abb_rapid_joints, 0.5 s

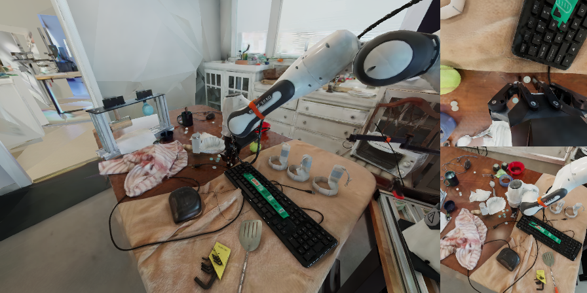R joints -9 49 2 -86 -4 135 8, 707 -77 9, 0 0 -100, 22 98 0, 30. Camera 389 539 522, 45 -73 -51, -85 -52 -1
MoveAbsJ [-8.7,49.1,2.5,-85.6,-3.7,134.7,8.0], vmax, fine, tool0;
g_MoveTo 29.7;

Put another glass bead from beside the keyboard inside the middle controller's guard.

MoveAbsJ [-8.4,49.3,2.3,-85.4,-3.8,134.2,8.6], vmax, fine, tool0;
